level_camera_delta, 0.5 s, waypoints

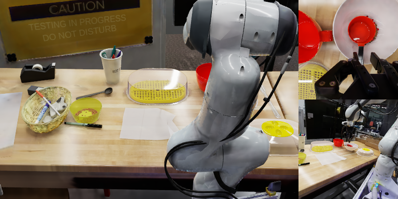R 253 799 1175, 5 100 2, 19 1 -98, 34. Camera 917, 0 59 81, 100 0 0

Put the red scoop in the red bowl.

R501544501499501498500
